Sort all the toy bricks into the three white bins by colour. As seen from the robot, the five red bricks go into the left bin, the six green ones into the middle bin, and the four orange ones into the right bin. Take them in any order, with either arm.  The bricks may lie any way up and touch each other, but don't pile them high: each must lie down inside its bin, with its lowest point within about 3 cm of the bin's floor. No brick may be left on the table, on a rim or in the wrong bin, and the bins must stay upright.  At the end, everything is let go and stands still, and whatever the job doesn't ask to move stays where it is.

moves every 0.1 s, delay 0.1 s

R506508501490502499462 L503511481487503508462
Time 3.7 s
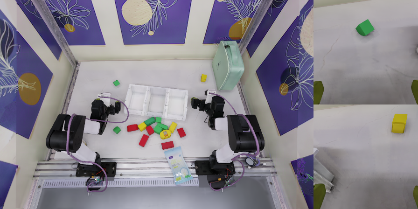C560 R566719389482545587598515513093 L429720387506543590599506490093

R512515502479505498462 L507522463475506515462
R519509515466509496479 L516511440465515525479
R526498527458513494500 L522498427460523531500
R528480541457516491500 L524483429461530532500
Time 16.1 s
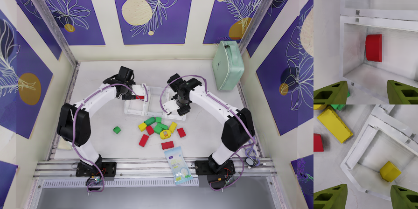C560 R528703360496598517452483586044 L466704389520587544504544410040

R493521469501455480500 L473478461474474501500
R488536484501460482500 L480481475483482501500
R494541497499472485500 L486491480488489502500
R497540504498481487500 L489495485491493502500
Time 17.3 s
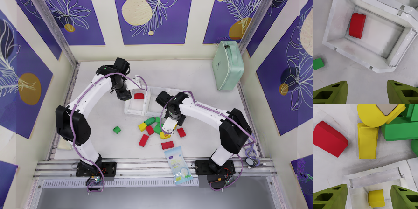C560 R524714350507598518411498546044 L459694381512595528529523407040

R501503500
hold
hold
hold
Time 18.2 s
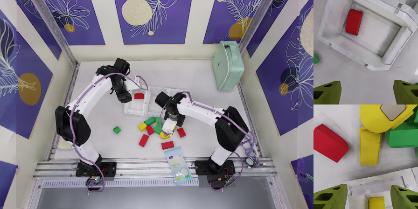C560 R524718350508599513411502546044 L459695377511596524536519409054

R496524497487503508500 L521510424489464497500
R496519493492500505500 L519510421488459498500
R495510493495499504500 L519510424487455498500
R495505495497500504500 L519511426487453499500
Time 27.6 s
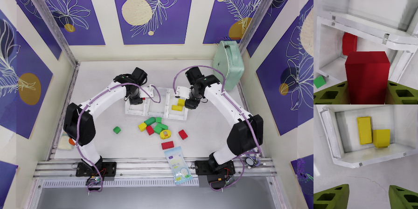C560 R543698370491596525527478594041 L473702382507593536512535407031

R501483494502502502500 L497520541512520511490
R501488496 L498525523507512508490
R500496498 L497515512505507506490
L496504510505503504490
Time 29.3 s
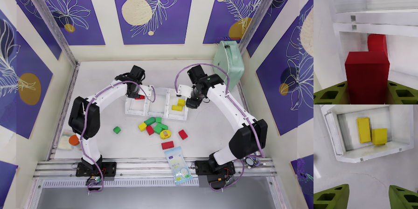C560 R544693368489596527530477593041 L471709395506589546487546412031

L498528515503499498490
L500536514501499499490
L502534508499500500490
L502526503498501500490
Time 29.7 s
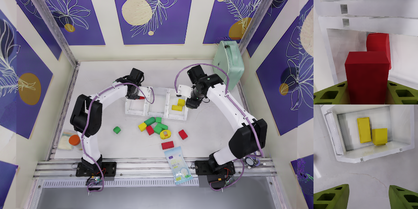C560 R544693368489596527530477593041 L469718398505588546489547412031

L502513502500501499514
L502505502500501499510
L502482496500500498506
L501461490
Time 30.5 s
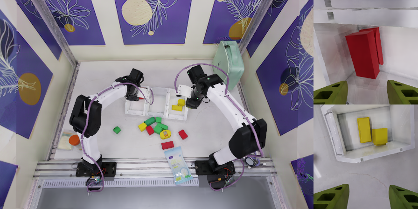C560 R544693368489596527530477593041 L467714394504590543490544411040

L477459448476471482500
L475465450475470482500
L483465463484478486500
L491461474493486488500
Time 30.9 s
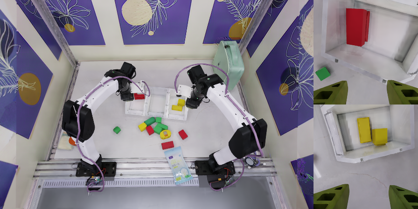C560 R544693368489596527530477593041 L460703385505595530518528406040

L499467481497493491500
L502473485498497493500
L504479487498498494500
L504481488498499494500
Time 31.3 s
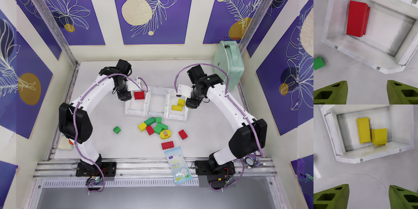C560 R544693368489596527530477593041 L458699383507596528527525407040

L504481489499499494500
L504481489499499494500
L503482491500499495500
L502486493500499497500
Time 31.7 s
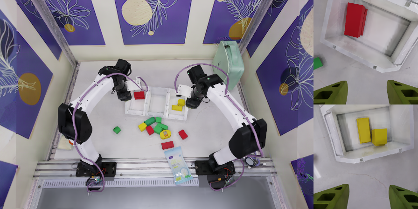C560 R544693368489596527530477593041 L459697381510596527528523407040

L501494496
L500501498
L500504499
L500503500
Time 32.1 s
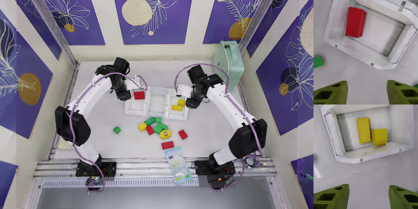C560 R544693368489596527530477593041 L459693380512596527529523407040

L500503501
L500503501
L500503501
L500503501
L500503501
L500503500
L499503500
R509508506499501500500 L508509492498504503515
R518517513499503500500 L516514483496507505515
R543524524498512499500 L535520473494516507508
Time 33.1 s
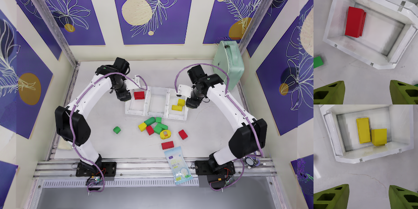C560 R545694369489596527531477592041 L460693379512596527529522407050

R562527532498520499500 L552526464492524509500
R575515537501527499500 L563526458492531509500
R579504537504531500500 L565525455492535509500
R574501533505528500500 L564516457494538507500
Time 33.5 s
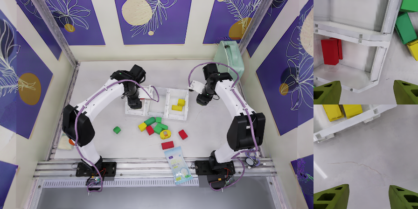C560 R565702378496597525551480583041 L478698368513597518504518402054

R570499533505526500500 L564507459496540504500
R552498528505519499500 L564504459496541501500
R537499521503513499500 L564506457495542501500
R519496513503507499500 L565511454494542501500
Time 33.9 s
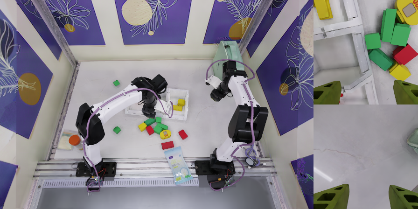C560 R587705385503597526570480568041 L499700356516598510465515408054

R509493509503504499500 L566515453493541501500
R505491507503503499500 L567519455494538500500
R504491507503503499500 L567521458496535498500
R504491506503503499500 L553530470497528498500
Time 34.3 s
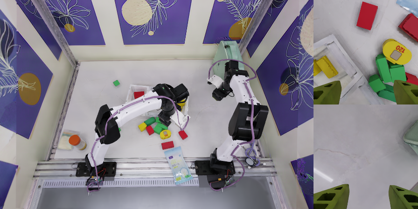C560 R589706386503597526572480567041 L522702343520598501433514428054

R504491506503503499500 L539538481498522498500
R504492505502503499500 L520539490497514501500
R504495503 L512536496497508501500
R503498501 L508526497498505501500
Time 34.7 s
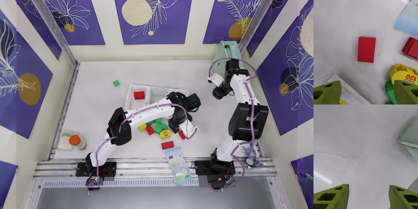C560 R589704388503596528572478565041 L532710336519598494420512441054

R502501498 L506520497498504500500
R502502498 L505517496498503500500
R501502498 L504518497498503501500
R501502498 L503517496498503501500
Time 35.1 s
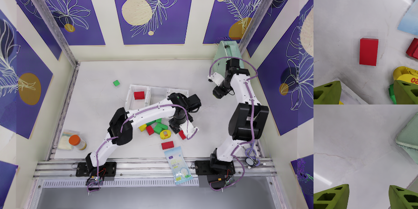C560 R589703388504596529573477564041 L533712337520598494419513443054

R501501498 L503516497498503501500
R500501498 L502515497498502501500
L501512498
L501505499
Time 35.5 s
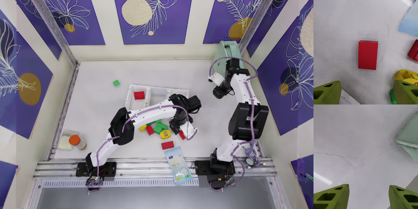C560 R590704388504596529573477564041 L533716336519598492418511444054

hold
L501498500
L501498500
hold
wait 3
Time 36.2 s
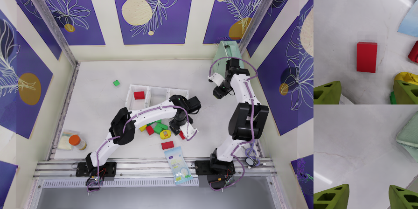C560 R590704388504596528573478564041 L533717336519598492418511444054

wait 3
L506505501501501498500
L512512501502502496500
L515528499502503497500
L514543496501504498500
L508549493500504501500
L504546493499503502500
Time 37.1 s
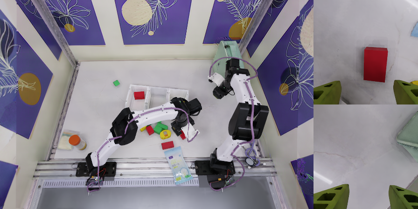C560 R590704388504596528574478564041 L537723337521597493417514445054

L502530495499502502500
L500519495
L499511495
L498509495
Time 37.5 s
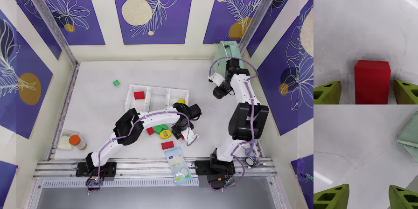C560 R590704388504596528574478564041 L537732336519598492417512446054

L498505495
L498504495
L497505495
L497504495
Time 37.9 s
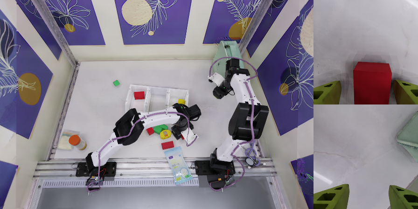C560 R590704388504596528574478564041 L537734336520598492417512446054

L498503495499501501464
L498504496499501501464
L499502497500501501480
L499502498500501501486
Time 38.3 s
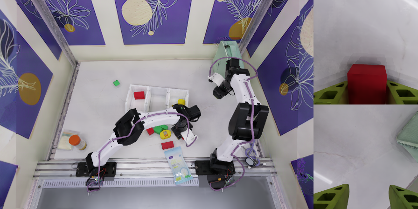C560 R590704388504596528574478564041 L537734335519598491416512447032

L493474500501499501486
L487446502502498501486
L472429513505490501490
L458414524508483501490
L446408538512476498490
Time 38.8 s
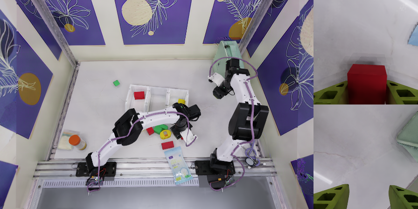C560 R590704388504596528574478564041 L534729334517598491417510446032

L435416546514472498490
L429433552514469497490
L431444553515468496490
L431452554516468493490
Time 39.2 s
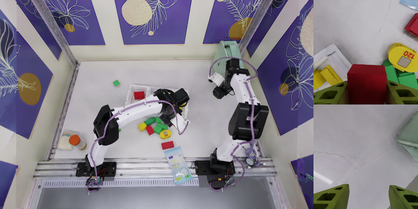C560 R590704388504596528574478564041 L519706345523597506432520430032

L432454556517468490490
L431459561519468487490
L432464565520469486490
L432473567520470485490
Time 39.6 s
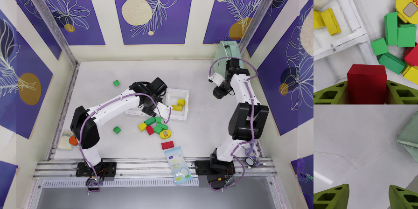C560 R590704388504596528574478564041 L497699359524595521455530416032

L432479569521472486490
L448501563517475489490
L464519557513479491490
L484522540509486494490
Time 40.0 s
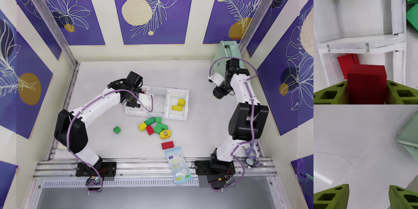C560 R590704388504596528574478564041 L475703375523590536481541410032

L494521527506489497490
L499509520505492497490
L498497518506493497490
L497490517506494498490
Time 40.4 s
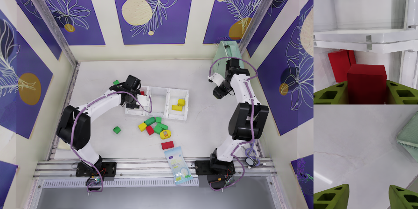C560 R590704388504596528574478564041 L473712378522590538487541410032

L496489516506494498490
L496490514505494499490
L496490514505494499490
L495491513505495499490
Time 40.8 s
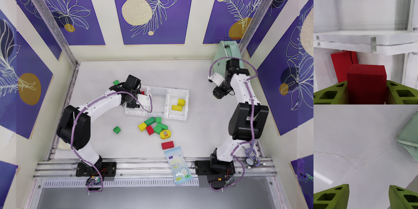C560 R590704388504596528574478564041 L474712379523589539488542410032

L496492512504496499490
L497493509503497500490
L499494506
L501494504
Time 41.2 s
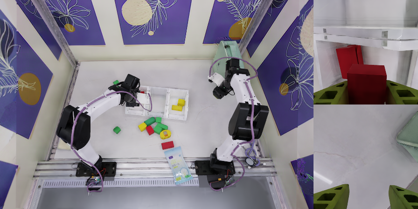C560 R590704388504596528574478564041 L472711382522588542492545411032

L502496502
hold
hold
hold
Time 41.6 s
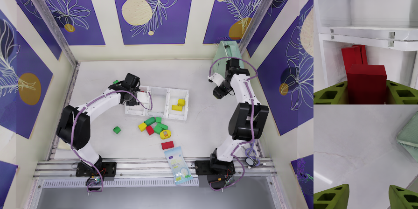C560 R590704388504596528574478564041 L473709383522587544493546411032

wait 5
L500505506502501499490
L500510514504500498490
L501525518504500498490
L502538519503500498490
L501545511501501500490
L500545505499501501490
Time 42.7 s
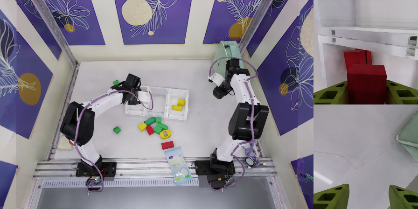C560 R590704388504596528574478564041 L474716388522586546495548412032

L500532500499502501490
L500522499499502500490
L499514497
L498511496
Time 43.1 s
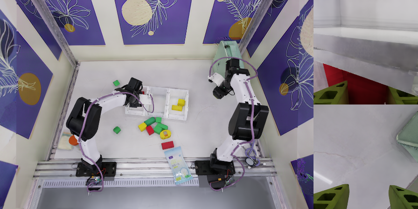C560 R590704388504596528574478564041 L474724389521587544494546412032

L497511494
L497511494
L497511493
L497511493
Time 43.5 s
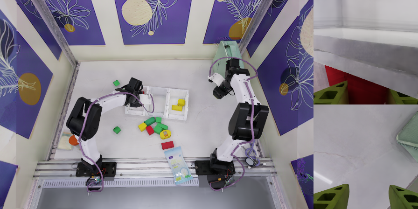C560 R590704388504596528574478564041 L474725389522587545494547412032

L497510494499502501514
L499506498499501500509
L498484494499501500506
L496463489
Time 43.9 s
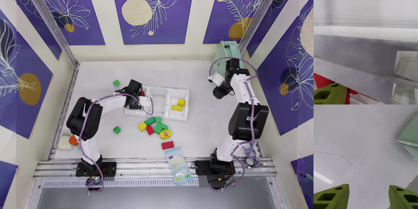C560 R590704388504596528574478564041 L473727388521588543493546411042

L491445477496499500500
L487426468495498500500
L478418468490488497500
L468425465484478496500
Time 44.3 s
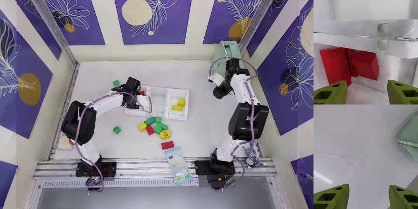C560 R590704388504596528574478564041 L471717383519589541493543410041

L463448470476470497500
L462467473472467499500
L473474481479475498500
L483481489486483498500
